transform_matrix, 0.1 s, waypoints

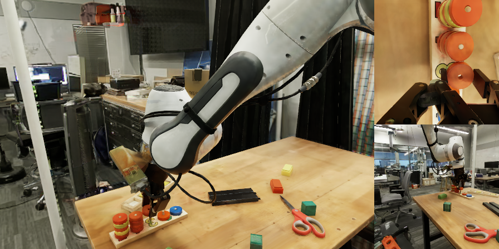R 633 115 59, 25 4 -97, 96 -17 24, 35. Camera 123 459 447, 70 -67 -25, -70 -71 -2
matrix: 0.154 0.957 0.247 0.633 0.985 -0.170 0.043 0.115 0.083 0.237 -0.968 0.059; gripper: 0.035

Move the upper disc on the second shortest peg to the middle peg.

matrix: 0.155 0.957 0.245 0.616 0.984 -0.170 0.045 0.111 0.085 0.235 -0.968 0.064; gripper: 0.000
